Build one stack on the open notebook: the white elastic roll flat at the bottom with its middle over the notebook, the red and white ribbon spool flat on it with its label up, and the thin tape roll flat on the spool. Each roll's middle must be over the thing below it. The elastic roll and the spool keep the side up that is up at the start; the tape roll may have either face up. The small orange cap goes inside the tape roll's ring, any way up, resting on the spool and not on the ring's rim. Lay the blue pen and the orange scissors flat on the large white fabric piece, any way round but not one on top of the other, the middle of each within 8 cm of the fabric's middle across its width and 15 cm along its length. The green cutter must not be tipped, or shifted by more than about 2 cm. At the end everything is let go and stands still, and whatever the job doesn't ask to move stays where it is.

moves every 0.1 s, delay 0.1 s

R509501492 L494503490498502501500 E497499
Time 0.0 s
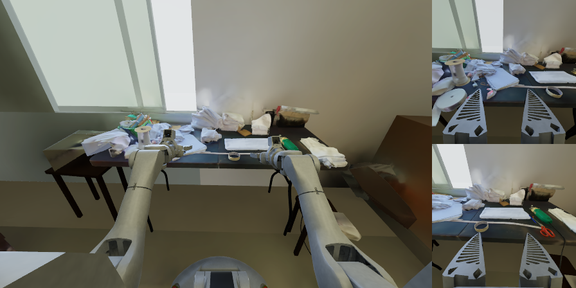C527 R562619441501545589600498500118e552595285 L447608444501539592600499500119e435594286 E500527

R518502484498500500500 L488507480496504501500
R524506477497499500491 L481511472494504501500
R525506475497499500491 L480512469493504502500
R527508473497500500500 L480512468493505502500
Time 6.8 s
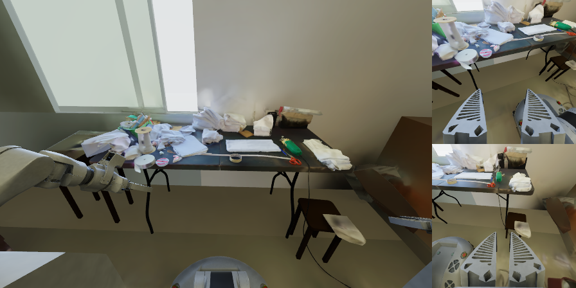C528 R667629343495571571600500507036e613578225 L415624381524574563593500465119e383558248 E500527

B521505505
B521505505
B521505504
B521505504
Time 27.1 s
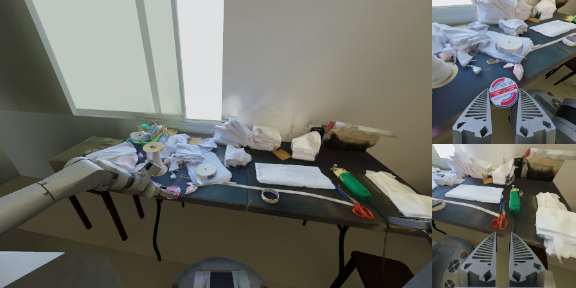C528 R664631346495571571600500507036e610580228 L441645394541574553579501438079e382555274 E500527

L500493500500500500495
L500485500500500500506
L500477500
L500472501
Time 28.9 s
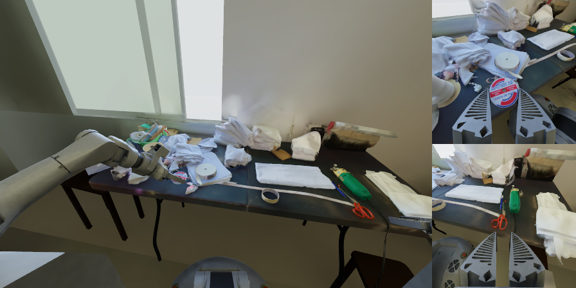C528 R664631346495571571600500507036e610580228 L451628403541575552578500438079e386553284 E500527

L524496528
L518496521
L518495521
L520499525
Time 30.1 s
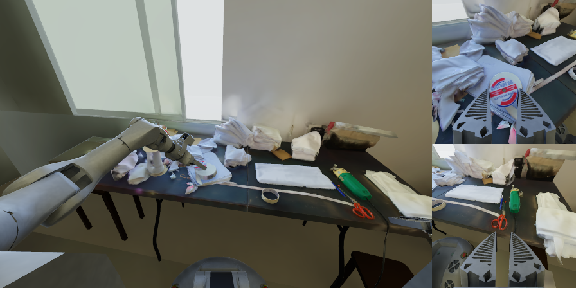C528 R664631346495571571600500507036e610580228 L474627428541575552579500438079e407552309 E500527

L515504517
L515504515
L510501510
L504505505
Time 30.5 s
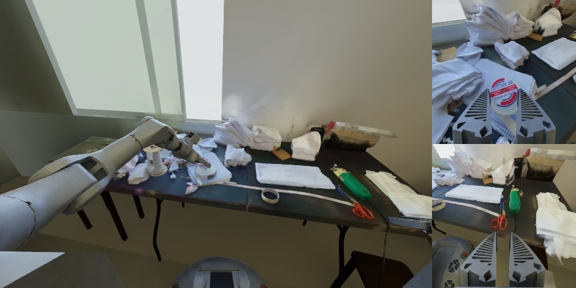C528 R664631346495571571600500507036e610580228 L479629433541575553579500438079e413550314 E500527

L501509502
L500511501
L500510500
L500509500
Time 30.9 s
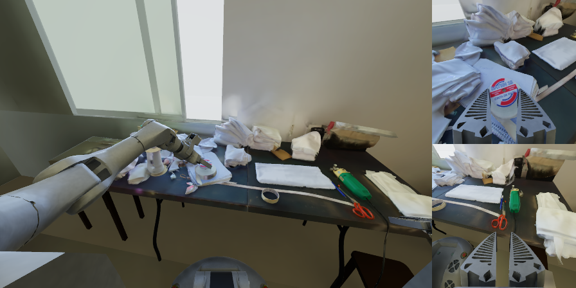C528 R664631346495571571600500507036e610580228 L480631434541574553579500438079e415551314 E500527

L500507500
L500508500
L500508500
L500508500
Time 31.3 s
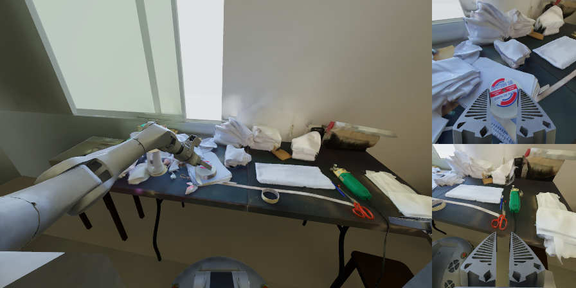C528 R664631346495571571600500507036e610580228 L480633434541574553579500438079e416551314 E500527

L500505500500501500521
L500503500500501500521
L499501501501500501513
hold
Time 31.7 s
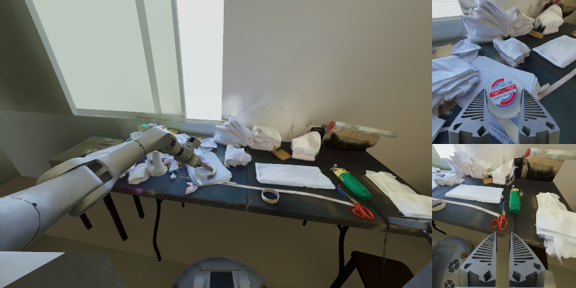C528 R664631346495571571600500507036e610580228 L480635434542574553578500438097e416552314 E500527

hold
hold
hold
hold
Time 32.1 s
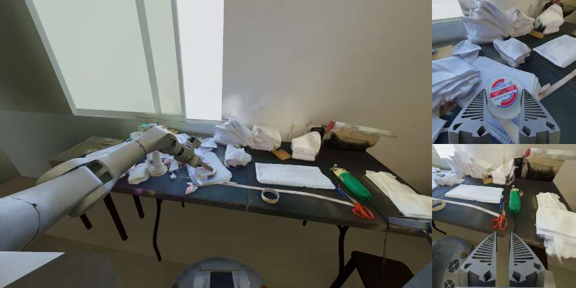C528 R664631346495571571600500507036e610580228 L480635434541574553578501438098e416552314 E500527

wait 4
L499488498
L497475496
L509475489
L521481483
L524490481
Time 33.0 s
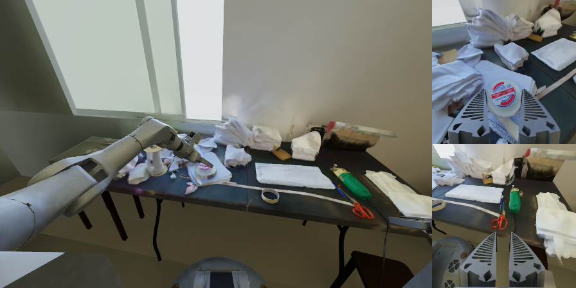C528 R664631346495571571600500507036e610580228 L481627432540574554579502439098e413552313 E500527

L527496480
L532499479
L536501476
L527502482
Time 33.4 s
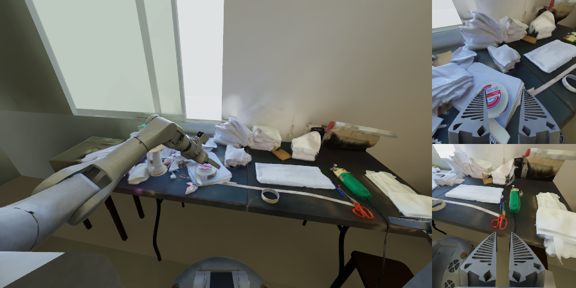C528 R664631346495571571600500507036e610580228 L491624425540574554579502439098e415556311 E500527

L527503482499503499500
L531502480499504499500e505503501
L535502477499504499500e507503501
L523500485
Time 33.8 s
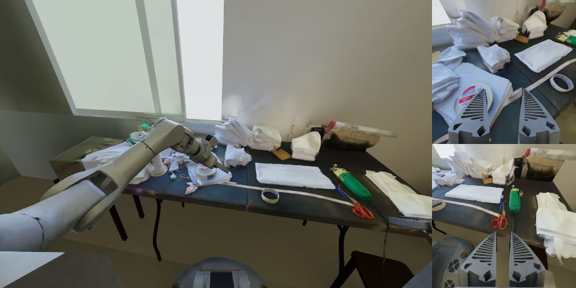C528 R664631346495571571600500507036e610580228 L502625418542574552577501436098e417560311 E500527

L525502484500504500500
L531504480499506500500
L534504477499506500500
L524502484500504500500
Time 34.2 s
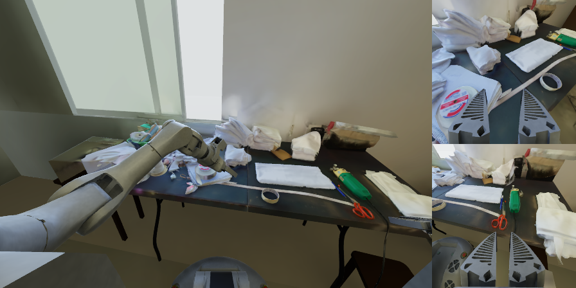C528 R664631346495571571600500507036e610580228 L512626412545574550573501432098e420561311 E500527

L525504483500505499500e503497503
L530505480499505500500e504495505
L531500483500505500500
L524498488501504499500
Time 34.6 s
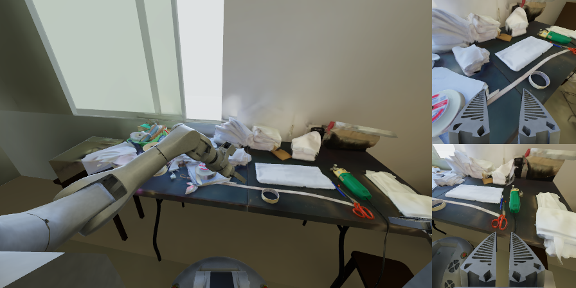C528 R664631346495571571600500507036e610580228 L523629405547575546569501428098e423561312 E500527

L525500486500505499500
L530503482500506499500
L534502480500506500500
L524501486500504500500e507495505
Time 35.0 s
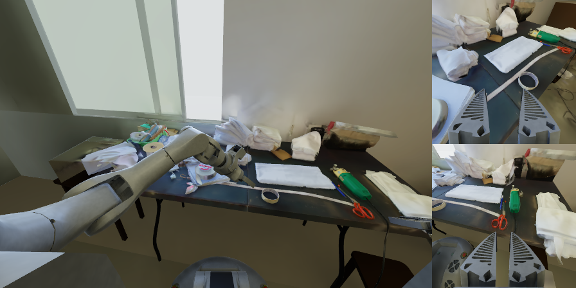C528 R664631346495571571600500507036e610580228 L533629399551574543564501423098e426562313 E500527

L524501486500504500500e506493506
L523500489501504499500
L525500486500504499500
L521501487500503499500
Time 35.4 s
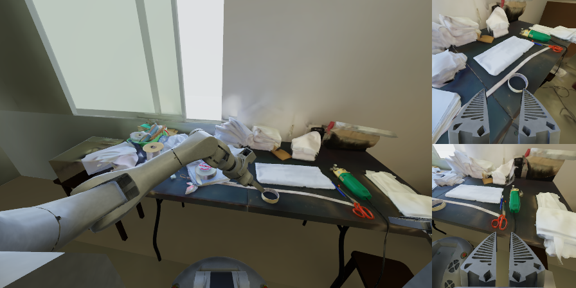C528 R664631346495571571600500507036e610580228 L543630393553574540559501419098e430561315 E500527

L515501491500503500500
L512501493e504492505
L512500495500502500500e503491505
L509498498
